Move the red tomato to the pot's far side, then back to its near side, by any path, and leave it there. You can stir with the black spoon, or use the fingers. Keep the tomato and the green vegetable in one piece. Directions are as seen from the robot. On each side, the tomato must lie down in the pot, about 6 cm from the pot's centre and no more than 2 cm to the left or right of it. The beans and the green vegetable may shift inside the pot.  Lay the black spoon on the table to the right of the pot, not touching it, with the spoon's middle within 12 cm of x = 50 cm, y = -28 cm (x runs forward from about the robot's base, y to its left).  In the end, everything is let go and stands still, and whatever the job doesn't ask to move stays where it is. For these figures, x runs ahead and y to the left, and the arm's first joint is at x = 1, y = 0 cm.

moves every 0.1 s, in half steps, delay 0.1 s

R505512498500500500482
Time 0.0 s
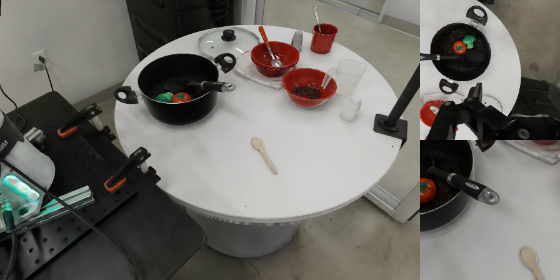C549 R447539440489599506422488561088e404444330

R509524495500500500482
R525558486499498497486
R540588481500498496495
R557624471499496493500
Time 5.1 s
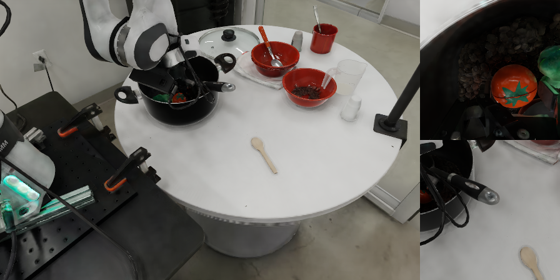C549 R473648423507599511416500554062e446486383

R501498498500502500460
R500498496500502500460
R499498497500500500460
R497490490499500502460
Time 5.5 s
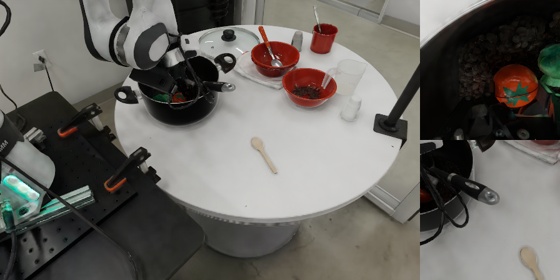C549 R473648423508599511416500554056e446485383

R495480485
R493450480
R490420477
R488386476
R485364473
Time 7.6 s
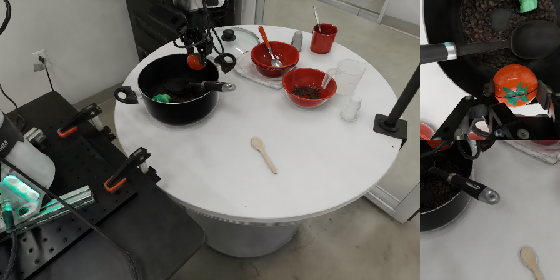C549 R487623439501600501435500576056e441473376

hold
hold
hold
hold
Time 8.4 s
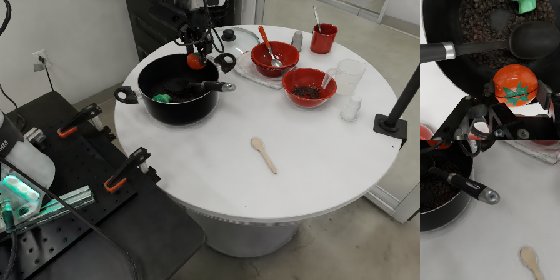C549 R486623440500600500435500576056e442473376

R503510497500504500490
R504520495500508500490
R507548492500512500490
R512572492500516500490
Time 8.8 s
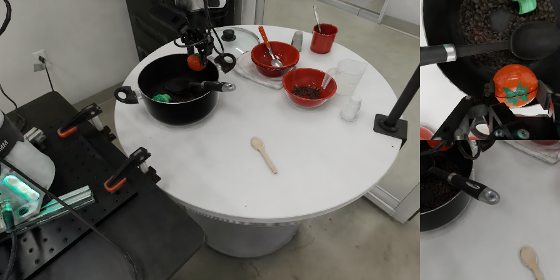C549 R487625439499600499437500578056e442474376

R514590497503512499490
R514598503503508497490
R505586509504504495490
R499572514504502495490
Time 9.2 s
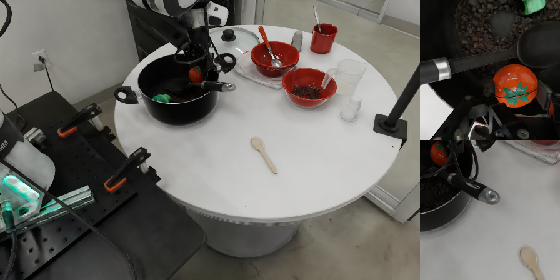C549 R487636437498600498442500581056e446481380

R493552517
R491538518
R493526517
R497520514
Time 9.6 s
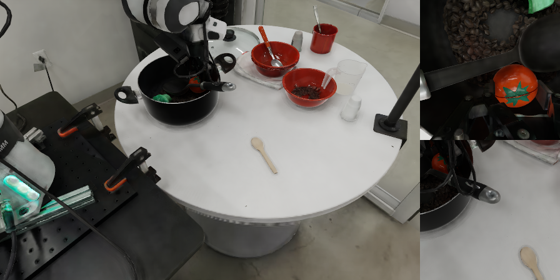C549 R485645438497600499442500582056e448487383

R500512511
R503508510
R503504508
R503502508
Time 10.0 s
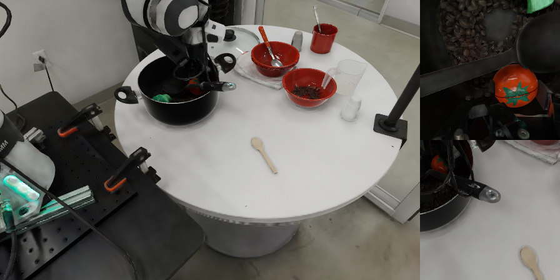C549 R485646438497600499442500582056e448489384

R503500508502500494514
R504500506502500494513
R503502503501500496513
R503502499500500496506
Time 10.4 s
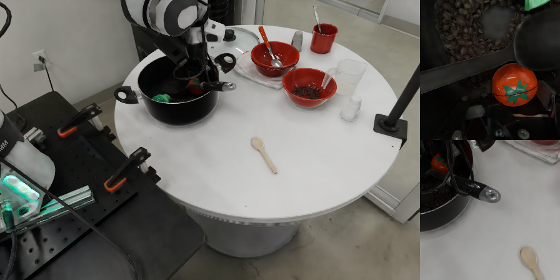C549 R485646440498600500442499582069e448489385

R504502495
R504500495
R501500496
hold
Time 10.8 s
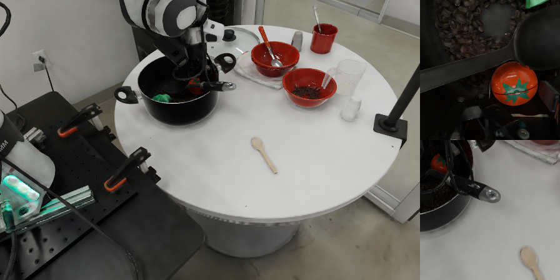C549 R485647440500600500442500582068e447490386

hold
hold
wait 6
R498498499499500502460
R498498499499500502460
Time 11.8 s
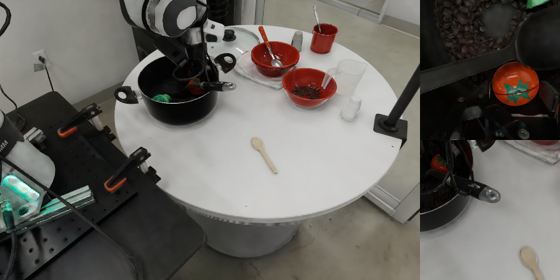C549 R486647439500600500442500582065e447490386

R498498499500500500460
R498498499499500502460
R498498499499500502460
R498498499499500502460
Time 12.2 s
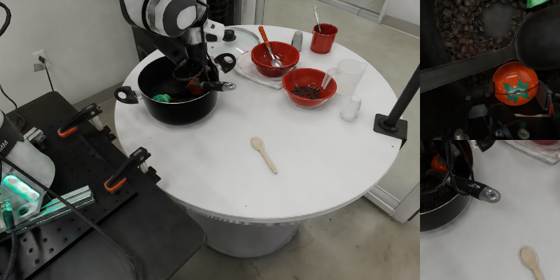C549 R486647439500600500442500582056e447490386

R503486503499500502460
R507476509
R509442510
R507408509
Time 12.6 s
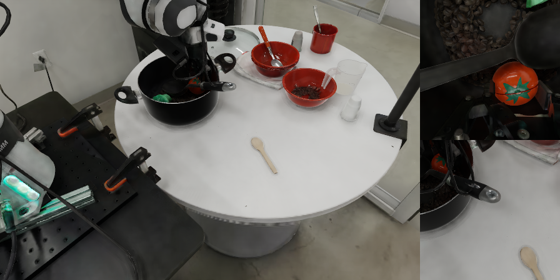C549 R486646440500600500442500582056e446488385

R505380504
R498362495
R482378469499492502490
R469402449499486502490
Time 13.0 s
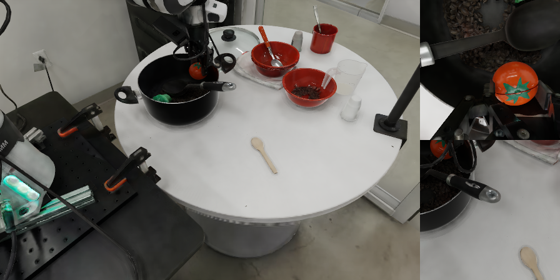C549 R487629442500600500442500582055e443479380

R447440417497474501490
R431468393497464501490
R421486378500456500490
R417492372503452499490
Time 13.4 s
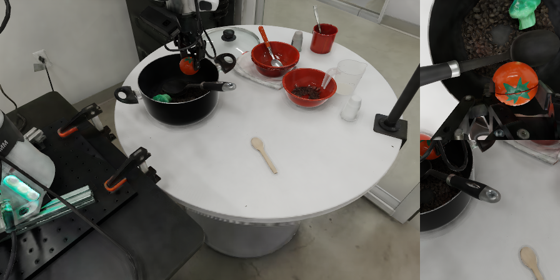C549 R480624432499600499435500576055e439470374

R426490384503454499490
R433486398503458499490
R453482428503466497490
R468482451505472498490
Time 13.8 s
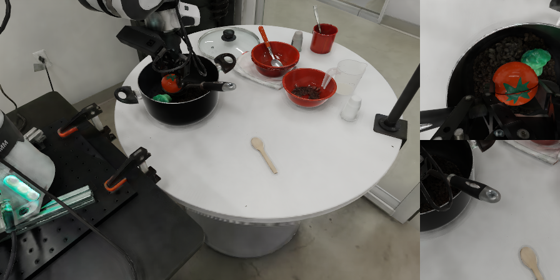C549 R468625414499600498421500561055e437464368

R486482475505480498490
R497484490505486498490
R504486500503490497490
R505488504503490497490
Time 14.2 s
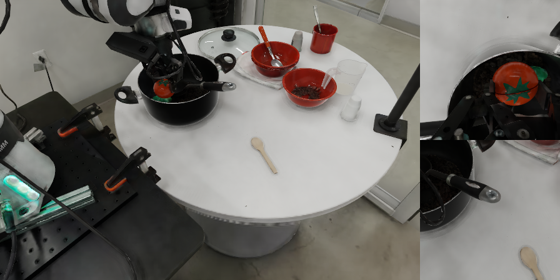C549 R465624410499600498418500557055e436462366

R507488505503492497490
R507490505503492497490
R506490502503494499490
R504494500
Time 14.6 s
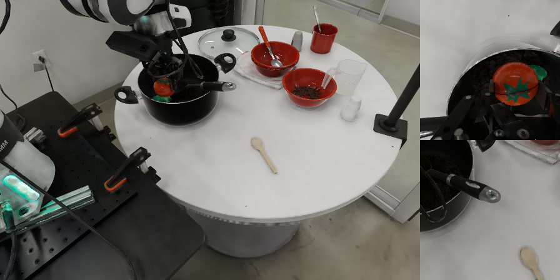C549 R465624411500600499417500556055e436462365

R503496499
hold
hold
hold
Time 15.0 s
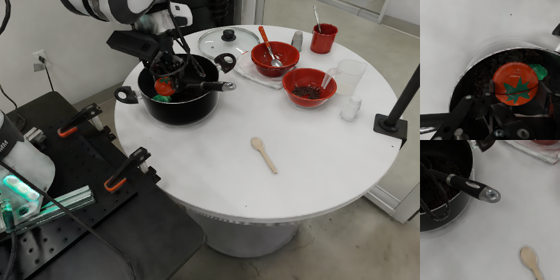C549 R466623410500600500416500554055e436461364

hold
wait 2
R503510503500508500490
R506518507500514500490
R512534513500528500490
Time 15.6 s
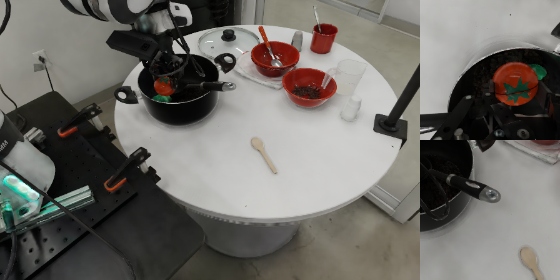C549 R466623411500600500416500555055e437462365

R519552518500540500490
R520574521500536500490
R520592521498530499490
R515600517498520499490
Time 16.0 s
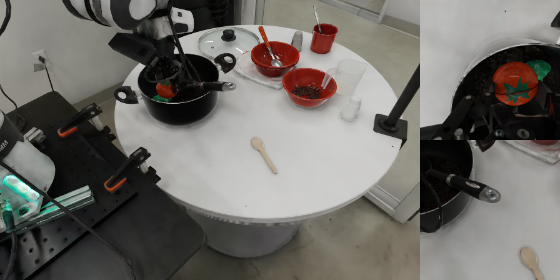C549 R467627411499600501424499565055e439464367

R512604513498514499490
R507590516498510499490
R502576516499508497490
R490554524497508497490
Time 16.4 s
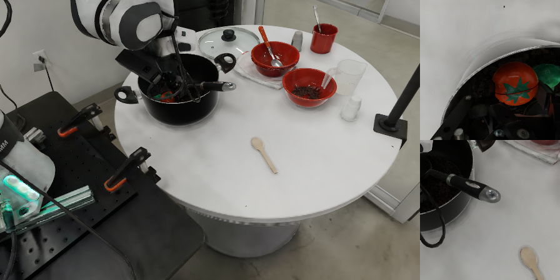C549 R467638412498600501427498568055e444473374

R480538529497508497490
R477528530497508497490
R482526529497508497490
R493528519497508497490
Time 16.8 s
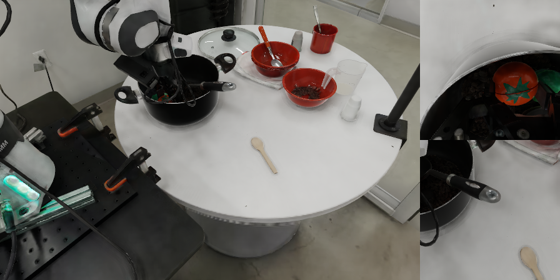C549 R463643415498600500427498568055e443477378

R502532512497506497490
R509530506497506497490
R511526504500508496490
R511522504500506496490
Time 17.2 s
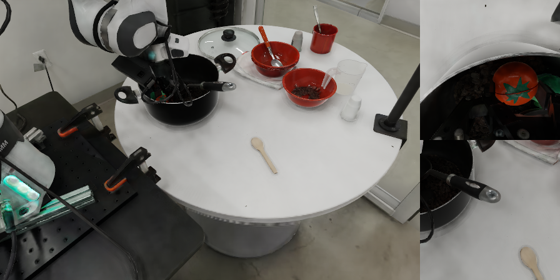C549 R462644416498600500427498568055e443478380

R509518504497506497490
R509516504497506497514
R509516504497506497513
R505514504497506497513
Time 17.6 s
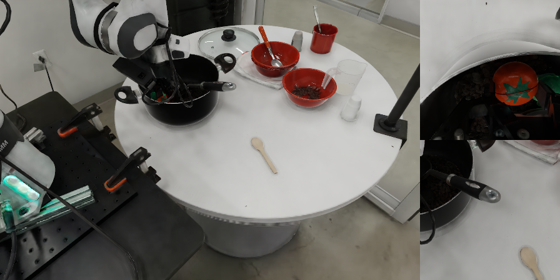C549 R463645416499600500428499569061e442479381

R503512503498504499507
R499508502
hold
hold
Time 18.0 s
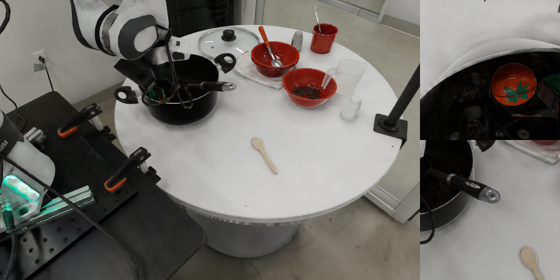C549 R463647417500600500429500570068e442481383

hold
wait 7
R500484500
R500470500
R498442499
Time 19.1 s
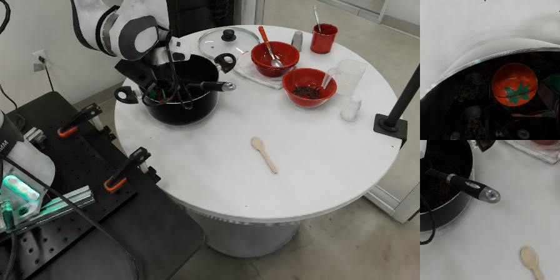C549 R463646417500600500429500571068e441480382

R497418497
R493384491
R492360488
R491344484497502501500
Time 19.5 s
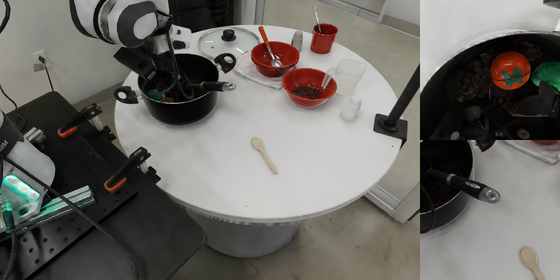C549 R464638419500600500429500571068e439473378

R490336481497504501500
R496354477497516501500
R504376474500528500500
R519410473500548500488
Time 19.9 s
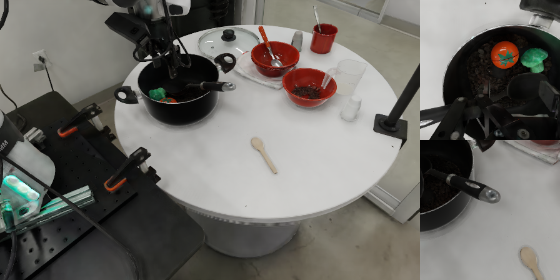C549 R466616420500600500432500574068e431459365

R529438475497564501488
R539462477497578501491
R547476484497588501500
R553482491497594501500
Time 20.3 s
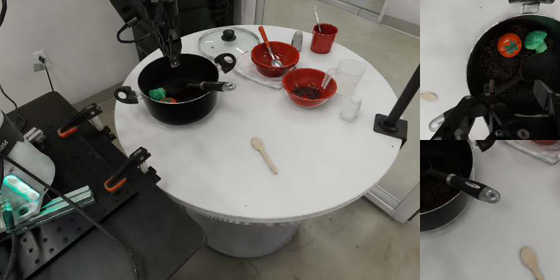C549 R472607416500600501461499592056e427454357

R556484494499596502500
R559484498499598502500
R561486498499598504500
R560490500497594503500
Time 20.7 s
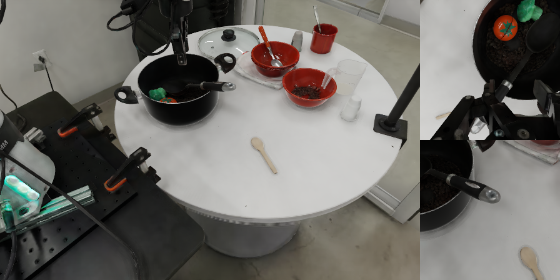C549 R481604414501600502510498599056e427454357

R558494501497592503500
R551498503497580503500
R542502502497568503500
R531504504496548500500
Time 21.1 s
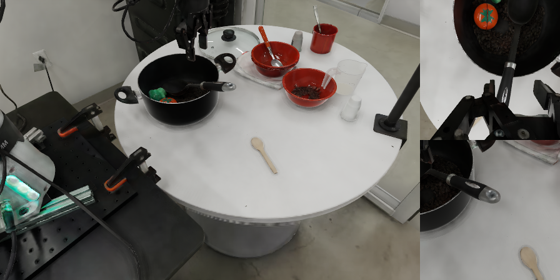C549 R490601413500600502554498584056e428454357

R520504504496534500500
R510506506496520500500
R504506506497510503500
R500506504497504503500
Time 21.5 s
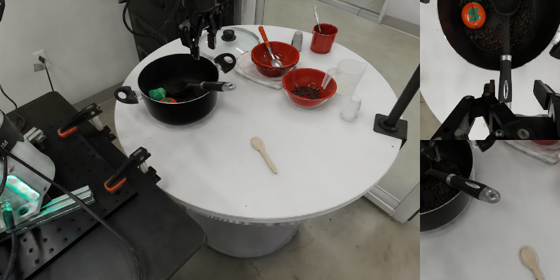C549 R494601413501600502567498574056e429455358

R500506504
R501506503
R501506503
R500504504
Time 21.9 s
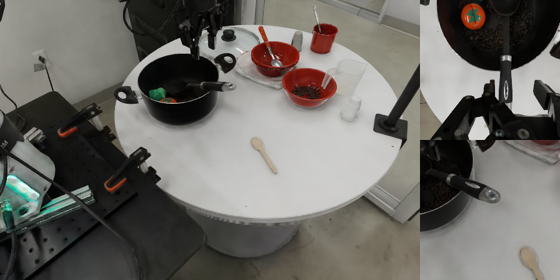C549 R494601413500600501568499573056e429455359

R500504504
hold
hold
hold
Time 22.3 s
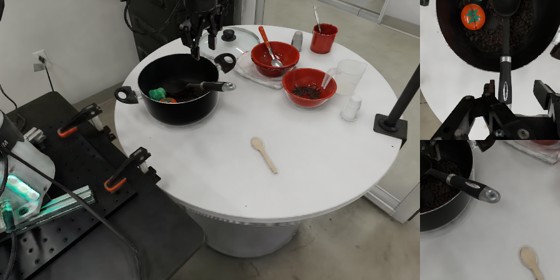C549 R494602414500600500568500573056e429456360

hold
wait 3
R501508496496500494500
R505516493490500487500
R513542484476500473500
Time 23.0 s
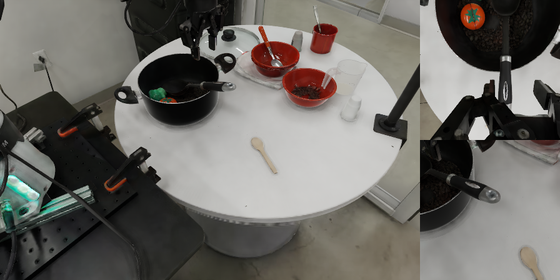C549 R494602414500600499569501572056e429456361

R522566477466498461500
R525576480463498457500
R526580484465496458500
R530574488475496466500
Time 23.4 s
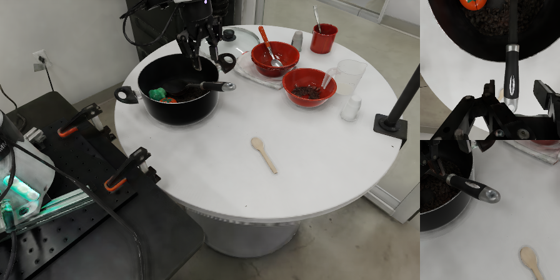C549 R495610409516597480570502571056e425462371

R536566491484496476500
R539560490493494484500
R537556487497494490500
R530542488500494494500
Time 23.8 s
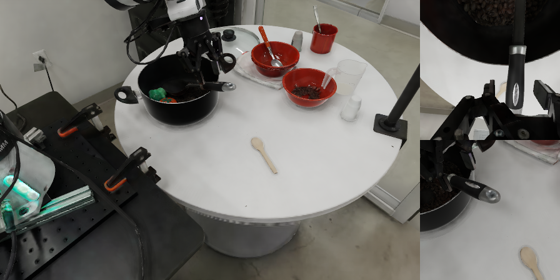C549 R497618408524593474570502571056e421469381

R522534494
R515522500
R509514504
R505512504
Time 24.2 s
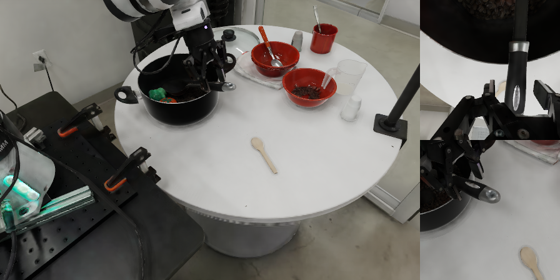C549 R500622406526592473570501571056e422473385

R502510505
R499510502
R498508499
R498504499
